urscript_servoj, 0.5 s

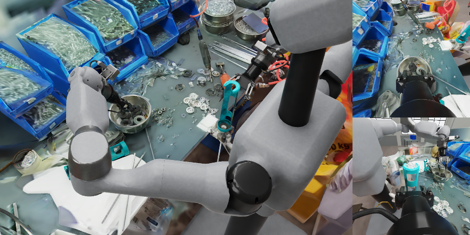R joints -42 -35 -16 134 69 17 -44, 242 -156 178, 13 81 -58, 99 -16 0, 67. L joints 143 57 -104 -72 -48 20 60, 579 36 101, 1 -52 -86, -100 7 -6, 57. Camera -71 542 1016, 39 -49 -78, -78 -62 0
servoj([-0.7311, -0.6097, -0.2835, 2.3392, 1.2054, 0.2999, -0.7755]) # right
rq_move(61) # right
servoj([2.4967, 0.9887, -1.8180, -1.2605, -0.8434, 0.3509, 1.0482]) # left
rq_move(89) # left

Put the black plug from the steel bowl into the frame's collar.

servoj([-0.7335, -0.6078, -0.2847, 2.3387, 1.2030, 0.3016, -0.7765]) # right
rq_move(59) # right
servoj([2.5305, 1.0301, -1.8239, -1.1595, -0.8758, 0.3560, 1.0931]) # left
rq_move(91) # left
